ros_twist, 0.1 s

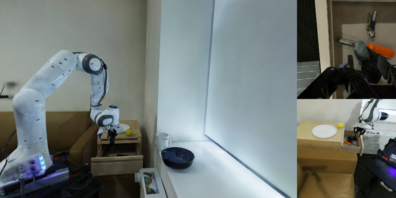R 503 40 179, 8 17 -98, 72 67 18, 46. Camera -205 -846 709, 79 60 -13, 60 -80 1

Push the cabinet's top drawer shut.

twist: {linear: {x: -0.019, y: -0.080, z: 0.020}, angular: {x: 0.20, y: -0.04, z: -0.03}}
gripper: {position: 0.046}
